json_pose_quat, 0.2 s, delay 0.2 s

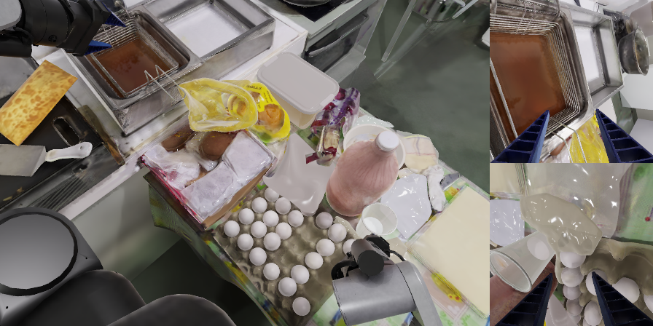R 454 -63 90, 45 7 -89, -89 2 -46, 55. L 351 653 338, 71 26 -66, 71 -27 65, 64. Camera 153 -3 821, 33 35 -88, 73 -69 0
{"right": {"position": [0.454, -0.063, 0.090], "rotation": [0.193, -0.687, 0.687, -0.138], "gripper": 0.055}, "left": {"position": [0.351, 0.653, 0.338], "rotation": [0.143, 0.697, 0.587, 0.388], "gripper": 0.064}}

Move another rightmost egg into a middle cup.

{"right": {"position": [0.466, -0.061, 0.059], "rotation": [0.190, -0.688, 0.687, -0.137]}}
